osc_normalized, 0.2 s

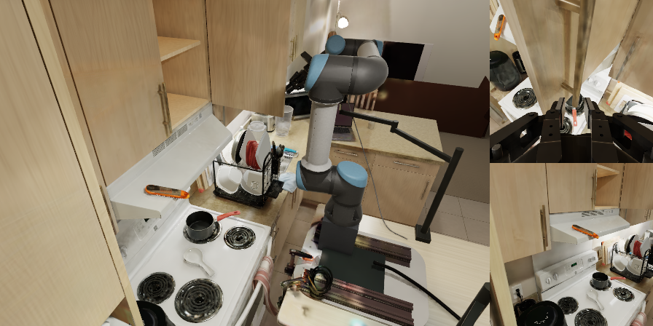R 353 -327 876, 67 41 -62, 55 -84 4, 25. Camera 6 1056 1392, 32 -77 -55, -93 -38 0

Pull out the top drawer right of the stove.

[-0.098, 0.099, -0.299, -0.258, 0.119, 0.176, 0.41]
